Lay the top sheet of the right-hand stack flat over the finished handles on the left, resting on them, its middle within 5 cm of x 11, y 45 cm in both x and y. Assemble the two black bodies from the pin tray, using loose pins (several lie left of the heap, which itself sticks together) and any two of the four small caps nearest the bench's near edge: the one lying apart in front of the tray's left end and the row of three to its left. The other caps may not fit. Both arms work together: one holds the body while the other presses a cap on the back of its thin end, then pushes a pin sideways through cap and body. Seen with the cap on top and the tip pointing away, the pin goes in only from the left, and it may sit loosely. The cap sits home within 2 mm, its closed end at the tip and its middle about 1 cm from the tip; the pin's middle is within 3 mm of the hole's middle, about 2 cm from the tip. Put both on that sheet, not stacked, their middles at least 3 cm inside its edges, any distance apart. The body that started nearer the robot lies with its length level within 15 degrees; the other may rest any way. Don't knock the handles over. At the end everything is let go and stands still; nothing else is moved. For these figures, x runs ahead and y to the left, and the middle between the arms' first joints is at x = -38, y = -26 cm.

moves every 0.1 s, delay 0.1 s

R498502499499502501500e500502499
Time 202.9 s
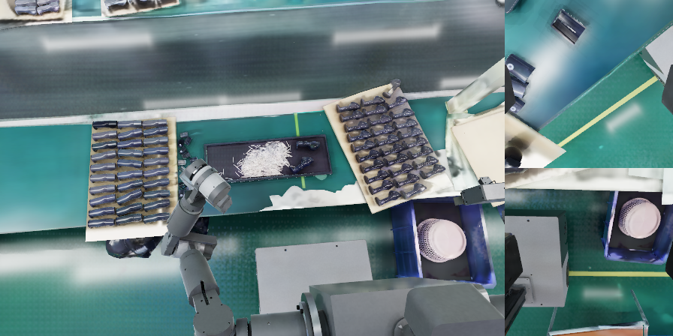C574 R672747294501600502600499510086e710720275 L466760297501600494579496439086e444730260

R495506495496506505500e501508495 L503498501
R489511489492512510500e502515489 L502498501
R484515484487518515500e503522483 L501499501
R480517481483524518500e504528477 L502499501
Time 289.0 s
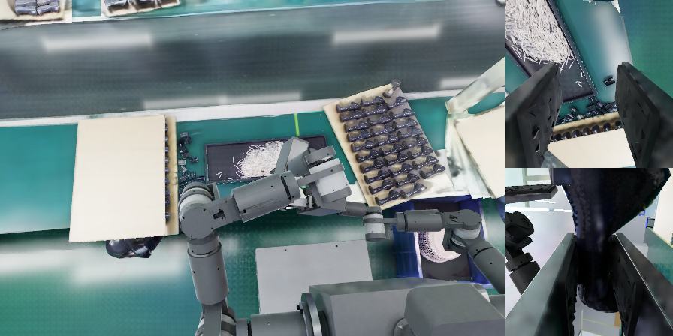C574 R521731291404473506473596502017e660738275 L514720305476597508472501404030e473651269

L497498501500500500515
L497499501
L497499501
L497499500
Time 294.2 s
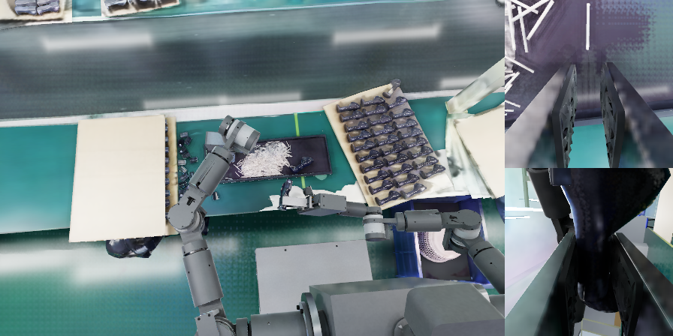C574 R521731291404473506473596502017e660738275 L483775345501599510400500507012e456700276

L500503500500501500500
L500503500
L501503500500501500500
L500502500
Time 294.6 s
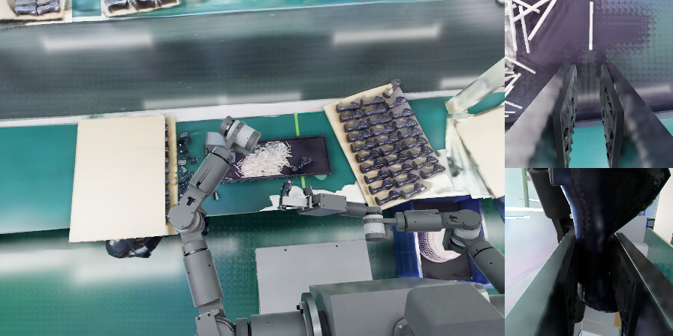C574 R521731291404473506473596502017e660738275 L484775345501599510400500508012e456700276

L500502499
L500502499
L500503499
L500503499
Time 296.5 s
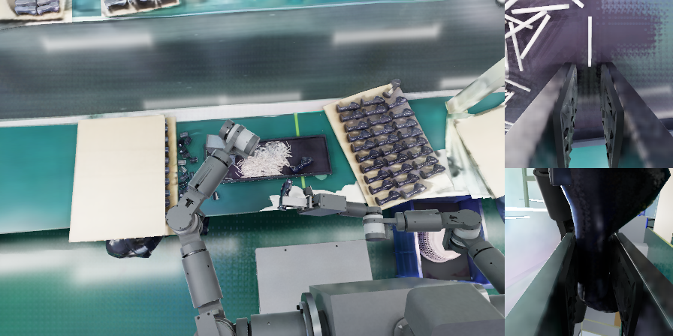C574 R521731291404473506473596502017e660738275 L483778344501599510400500509012e454702275

L500503500
L500502500
L500502500
L500502500
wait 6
L500501500500500500488
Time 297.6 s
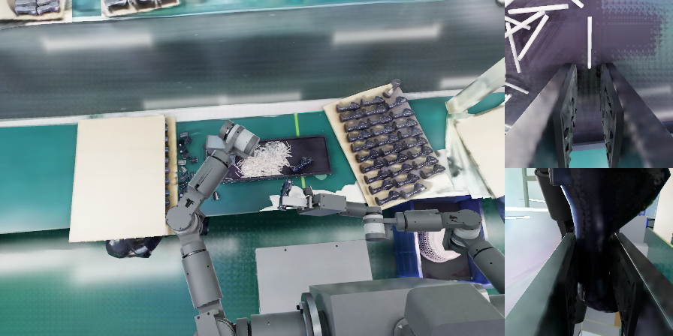C574 R521731291404473506473596502017e660738275 L483779344501599510400500508012e454702275

L500501500500500500488
hold
hold
hold
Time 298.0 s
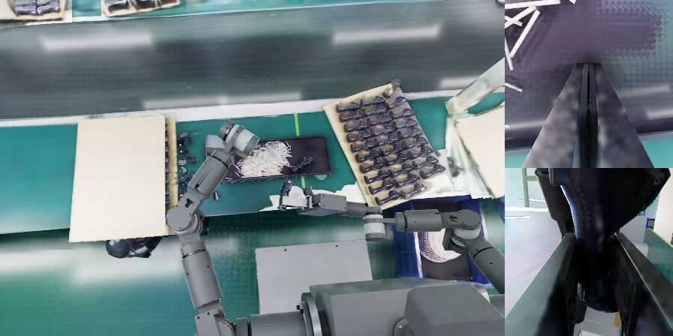C574 R521731291404473506473596502017e660738275 L482779344500599511400499508000e454702275

L501498502
L501496504
L501492504
L501489502
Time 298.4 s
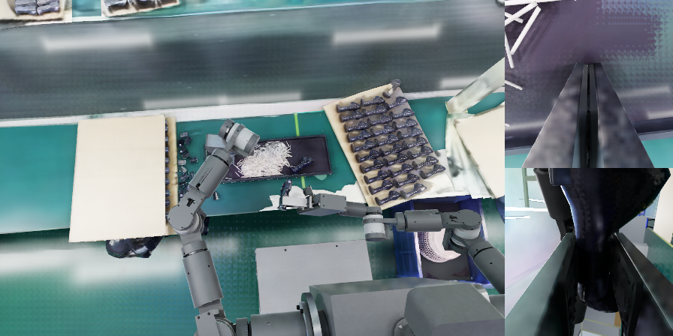C574 R521731291404473506473596502017e660738275 L483779345500599510400500508000e455702275

L501487501
L500487501
L500492500
L500498500
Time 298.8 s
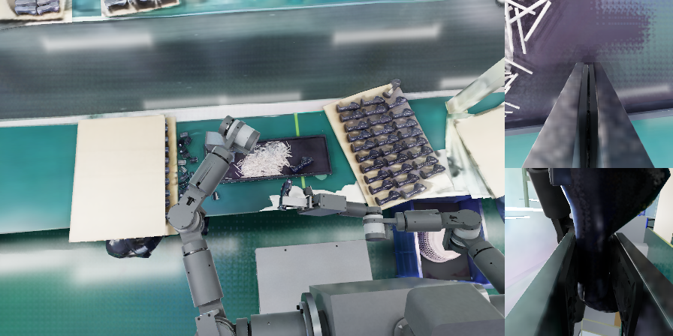C574 R521731291404473506473596502017e660738275 L483775345500599510400499508000e456700276

hold
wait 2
L500496495500499500514
L501492491500498500511
L501491490500497500500
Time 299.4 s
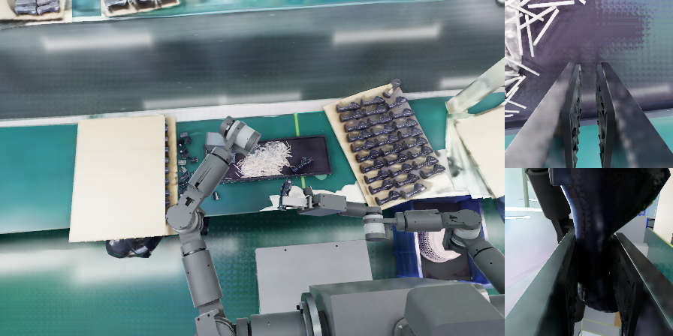C574 R521731291404473506473596502017e660738275 L484773344501600510400500508010e454699275

L501491489500497500500
L501491490500497500500
L501491490500497500510
L501491490500497500510
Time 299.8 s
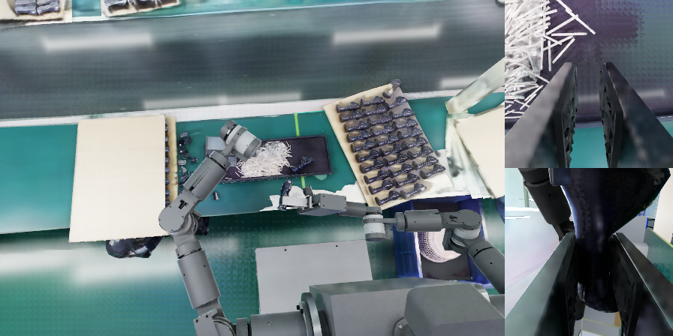C574 R521731291404473506473596502017e660738275 L484770339500600510400500503015e450698274

L501491490500497500500
L501490490500497500500
L501491490500497500500
L501491490500497500511
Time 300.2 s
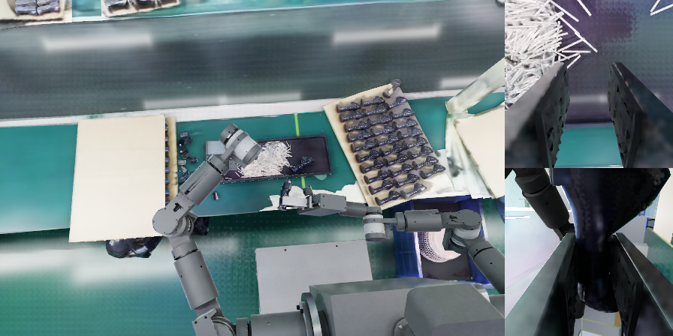C574 R521731291404473506473596502017e660738275 L485766335500600510400500498021e447697272

L501491490500497500511
L501491490500497500500
L501491489500497500500
L501491490500497500500
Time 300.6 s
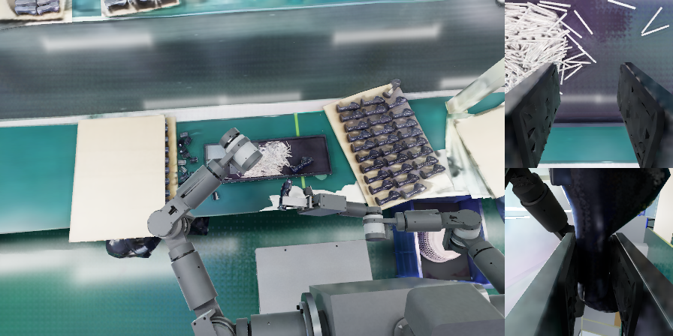C574 R521731291404473506473596502017e660738275 L485762331499599510400500493032e445696271

L500495495
hold
hold
hold
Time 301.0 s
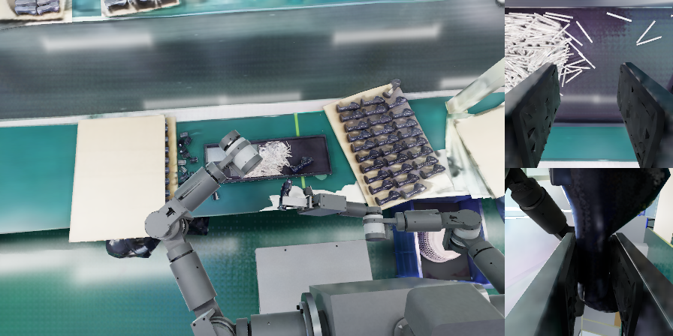C574 R521731291404473506473596502017e660738275 L485760329499599510400500491032e443696270

L500501500500498500500e500503500
L501502500501493498500e499510498
L500504500501486494500e497519496
L498507499500478492500e497528493
L493509498499472490500e497534491
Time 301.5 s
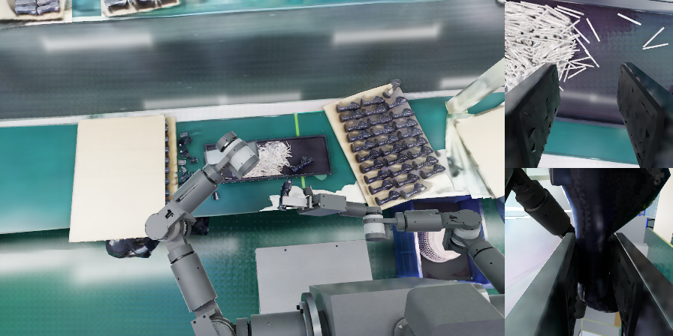C574 R521731291404473506473596502017e660738275 L485760329503599512403506476032e443701269

L488513496498468489500e497538487
L482517493496465489500e497539485
L478520490494464490500e498537483
L475522488493466491500e499534482
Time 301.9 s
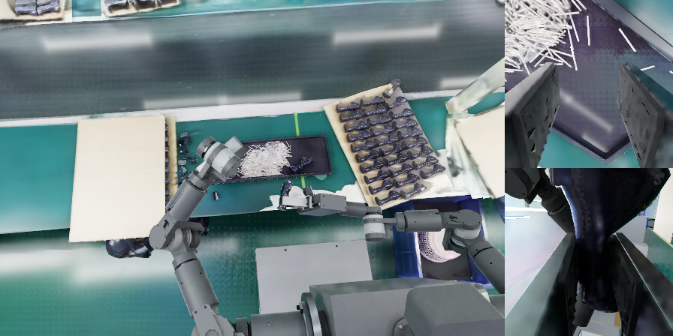C574 R521731291404473506473596502017e660738275 L479765327513598512428518433032e441716264

L476521486493470493500e500529483
L481518487494476495500e500522486
L488512491496486497500e500513491
L495505496498495499500e500505496
